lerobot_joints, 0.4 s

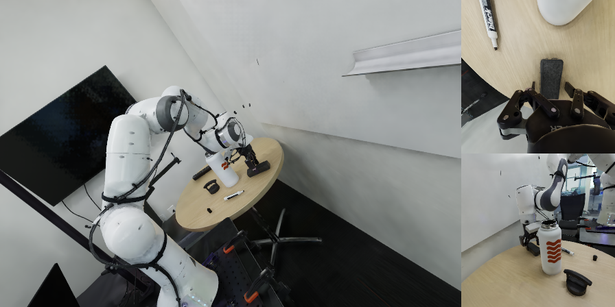R joints 21 44 22 -103 -24 143 88, 471 436 25, -1 1 -100, 51 86 0, 75. Camera 269 -598 598, 12 92 -37, 77 -32 -55
{"j1.pos": 21.4, "j2.pos": 44.3, "j3.pos": 22.2, "j4.pos": -103.5, "j5.pos": -24.5, "j6.pos": 143.2, "j7.pos": 88.4, "grip.pos": 86}

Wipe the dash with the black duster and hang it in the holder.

{"j1.pos": 21.7, "j2.pos": 44.7, "j3.pos": 22.1, "j4.pos": -102.8, "j5.pos": -24.4, "j6.pos": 142.4, "j7.pos": 88.5, "grip.pos": 85}
